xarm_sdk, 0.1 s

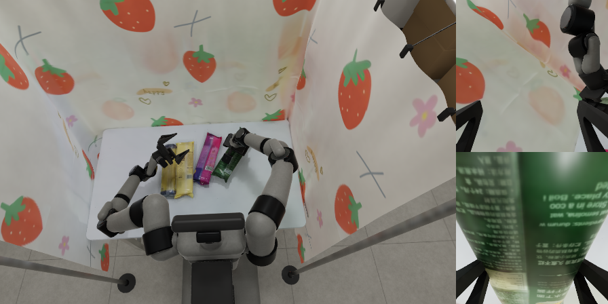R 515 -112 63, 21 -11 -97, 53 85 2, 74. L 442 143 254, 36 -86 35, -49 -50 -72, 90. Camera -169 -46 1279, 48 -1 -88, -3 -100 0
right.set_servo_cartesian([514.9, -111.9, 63.2, 179.0, 13.4, 148.0])
right.set_gripper_position(698)
left.set_servo_cartesian([442.5, 142.7, 253.6, -63.7, -37.0, -173.8])
left.set_gripper_position(846)

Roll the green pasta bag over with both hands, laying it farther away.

right.set_servo_cartesian([519.1, -103.6, 99.4, 177.0, 13.0, 147.7])
right.set_gripper_position(566)
left.set_servo_cartesian([436.9, 134.8, 252.7, -60.8, -36.7, -175.0])
left.set_gripper_position(844)
